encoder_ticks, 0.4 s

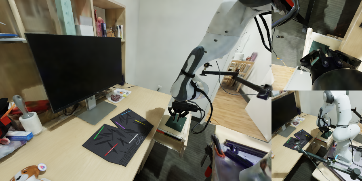R joints -29 28 -4 -144 10 170 28, 355 -259 26, -3 0 -100, 94 35 -2, 21. Camera 277 390 526, 49 -75 -45, -82 -57 6
1716,2367,2000,413,2158,3988,2369,21

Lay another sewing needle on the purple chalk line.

1554,2509,2042,504,2153,4054,2243,21
